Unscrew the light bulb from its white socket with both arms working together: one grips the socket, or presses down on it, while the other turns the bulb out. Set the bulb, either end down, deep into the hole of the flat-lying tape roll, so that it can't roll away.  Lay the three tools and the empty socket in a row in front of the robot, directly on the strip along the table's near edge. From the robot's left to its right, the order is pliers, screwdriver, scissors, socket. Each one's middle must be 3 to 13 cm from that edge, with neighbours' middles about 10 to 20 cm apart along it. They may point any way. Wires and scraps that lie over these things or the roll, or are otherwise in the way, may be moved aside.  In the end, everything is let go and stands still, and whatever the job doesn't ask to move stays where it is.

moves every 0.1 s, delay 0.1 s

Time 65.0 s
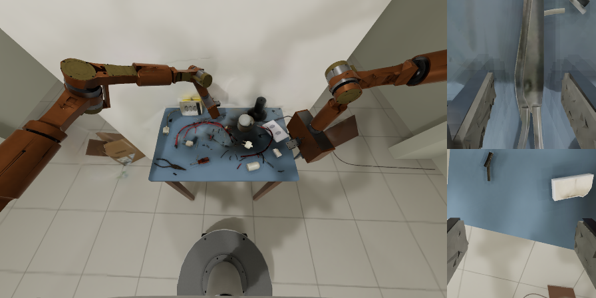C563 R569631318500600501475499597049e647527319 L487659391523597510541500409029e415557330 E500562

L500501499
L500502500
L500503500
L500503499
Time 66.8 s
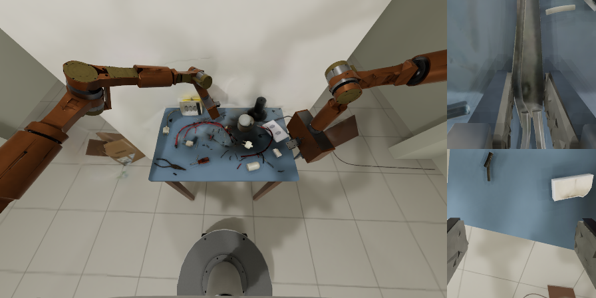C563 R569631318500600501475499597049e647527319 L487660392523597511541501409012e415557330 E500562

L500487500
L500476500
L500466501
L503467488501502500490
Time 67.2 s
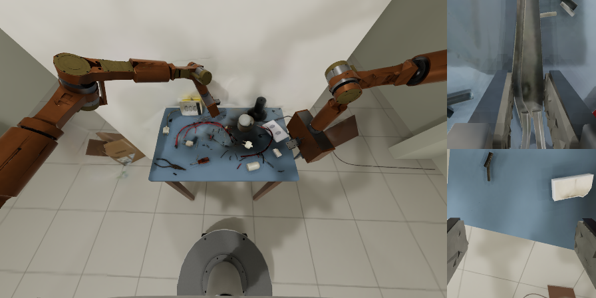C563 R569631318500600501475499597049e647527319 L487651391522597510541500409012e412551330 E500562

L506473473501505500490
L507474469502506501490
L507474471502506501490
L507474470502506500490
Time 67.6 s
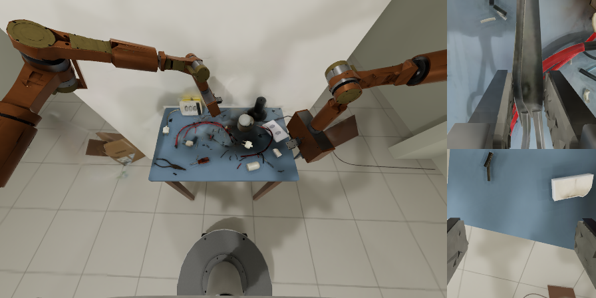C563 R569631318500600501475499597049e646527319 L490640378522597510533502406012e407538331 E500562

L507475470502506500490
L504485484501504500490
L501496497
hold
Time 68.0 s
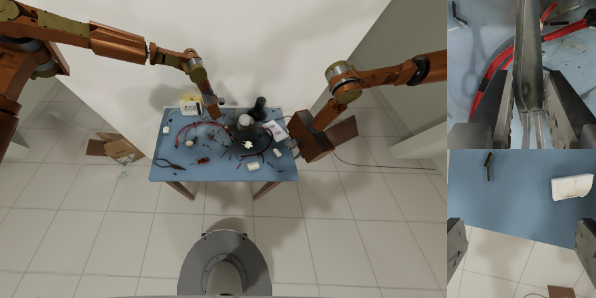C563 R569631318500600501475499597049e646527319 L492633370523597510528503404012e405531331 E500562

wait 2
L504506487499504501490e503503500
L514521455499514503490e508512501
L524535418498525503490e512522501
L528537393497532502490e515529501
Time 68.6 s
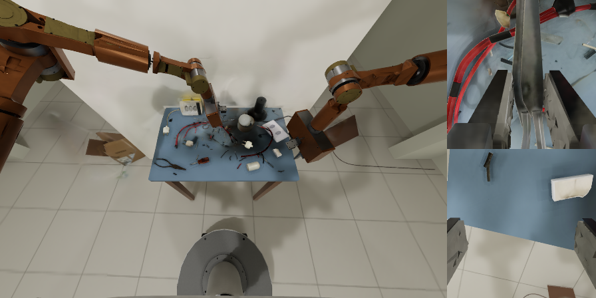C563 R569631318500600501475499597049e646527319 L497642352521598504508503400012e407535331 E500562

L525530387498534499490e515530500
L519519401498529497490e513526499
L510509437498518498490e508517499
L504503476499507499490e503507500
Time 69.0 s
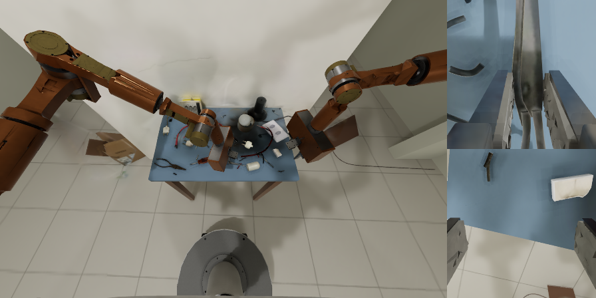C563 R569631318500600501475499597049e646527319 L505651311523597492468500405012e412545331 E500562

L501500496
hold
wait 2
L499506500
L497512501
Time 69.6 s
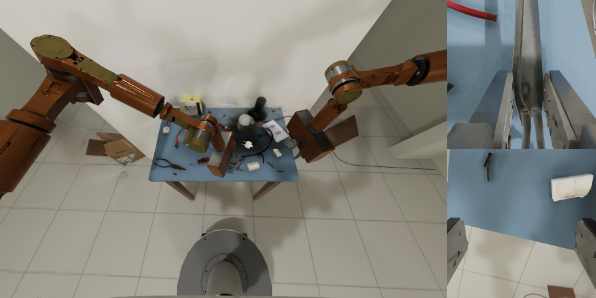C563 R569631318500600501475499597049e646527319 L505651310523597492466500406012e413547331 E500562

L496514501
L497509500
L500509499
L503512499
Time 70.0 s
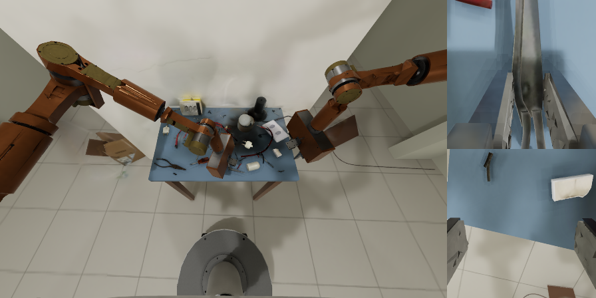C563 R569631318500600501475499597049e646527319 L504656311523597492466500406012e413550331 E500562

L503512499
L502508499
L501505499
L501503499
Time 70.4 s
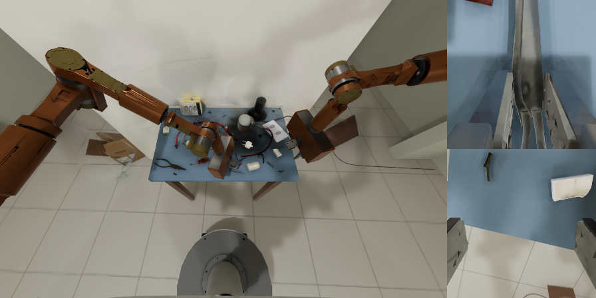C563 R569631318500600501475499597049e646527319 L505659311523597492466500406012e414552330 E500562

hold
L500500500500500500514
L500500500500500500514
L500500500500500500504
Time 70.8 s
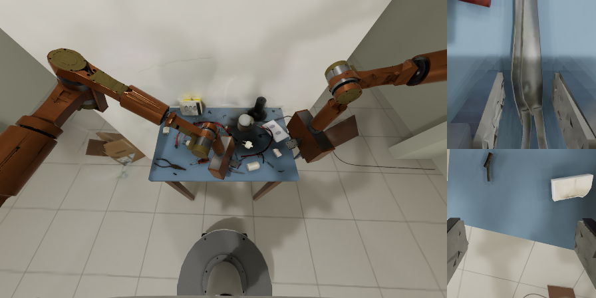C563 R569631318500600501475499597049e646527319 L505660310523597492466500406026e414552330 E500562

hold
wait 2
L500494500
L500487500
L500480500
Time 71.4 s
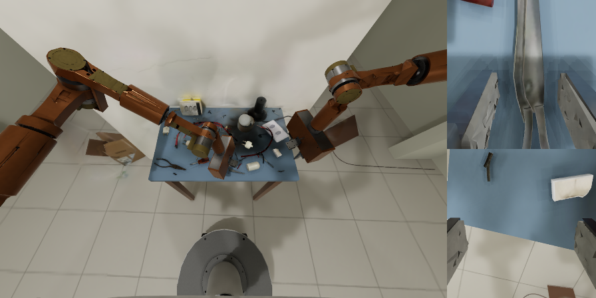C563 R569631318500600501475499597049e647527319 L506658310523597492466500406026e413550330 E500562

L500475500
L484473509
L468472516
L463472519
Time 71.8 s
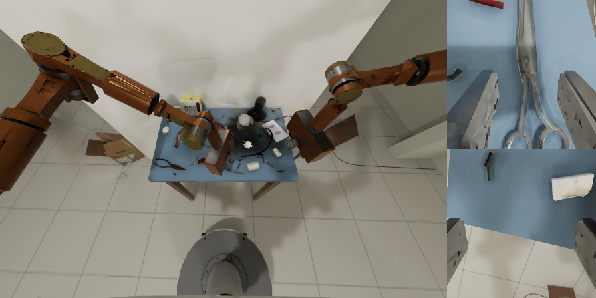C563 R569631318500600501475499597049e646527319 L498646314523597492466500406026e405543331 E500562

L463472519
L463473519
L463472519
L463472519
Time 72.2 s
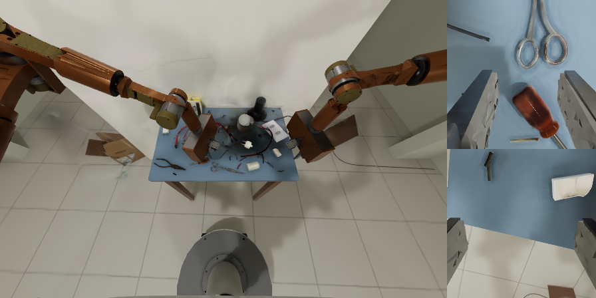C563 R569631318500600501475499597049e646527319 L482634322523597492466500406026e387536331 E500562

L463472519
L463472519
L463473519
L479485511e476499493
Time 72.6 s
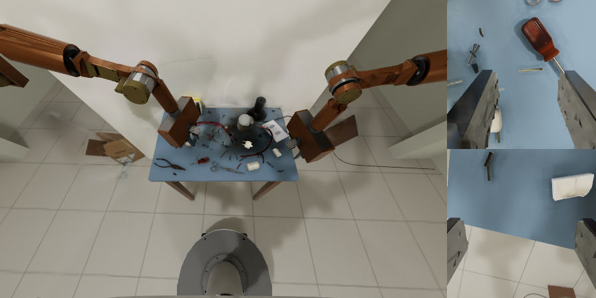C563 R569631318500600501475499597049e646527319 L466622330523597492466500406026e372531328 E500562

L495496503e493504498
hold
hold
hold
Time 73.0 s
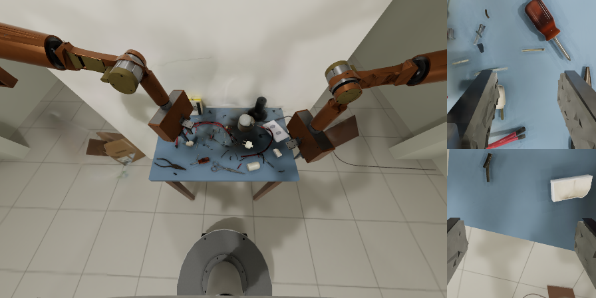C563 R569631318500600501475499597049e647527319 L465621331523597492466501406026e367531327 E500562

hold
hold
hold
hold
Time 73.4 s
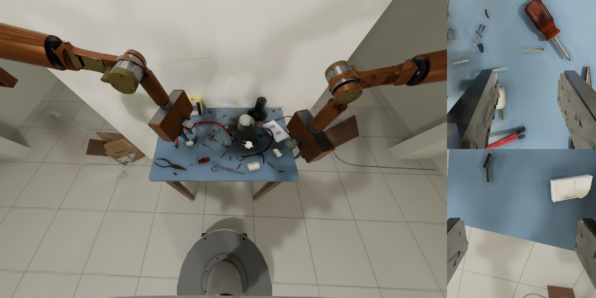C563 R569631318500600501475499597049e647527319 L465621331523597492466501406026e367531327 E500562

hold
hold
hold
hold
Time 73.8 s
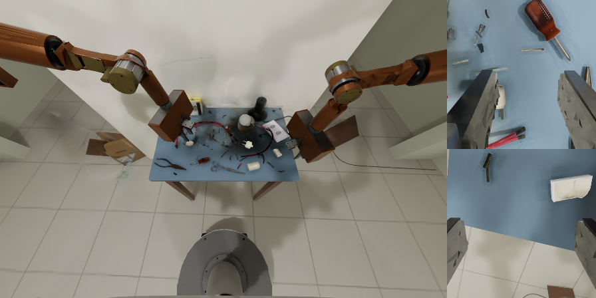C563 R569631318500600501475499597049e647527319 L465621331523597492466501406026e367531327 E500562

hold
hold
hold
hold
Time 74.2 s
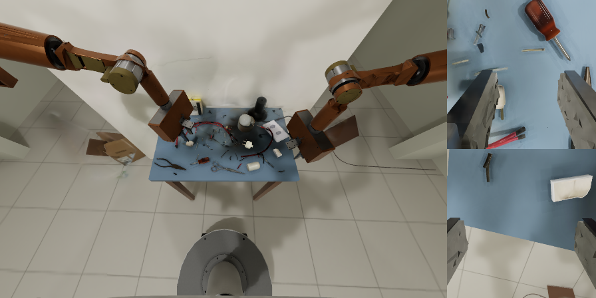C563 R569631318500600501475499597049e647527319 L465621331523597492466501406026e367531327 E500562

done
